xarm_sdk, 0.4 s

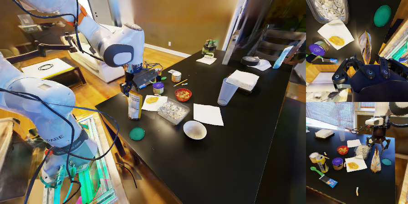R 340 109 177, -6 24 -97, -97 -25 0, 68. Camera 159 -420 575, 39 65 -66, 84 -54 -4
arm.set_servo_cartesian([340.0, 108.7, 176.6, 179.9, 14.6, -75.6])
arm.set_gripper_position(654)

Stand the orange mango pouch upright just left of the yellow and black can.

arm.set_servo_cartesian([335.1, 111.5, 162.3, 180.1, 14.8, -75.5])
arm.set_gripper_position(212)
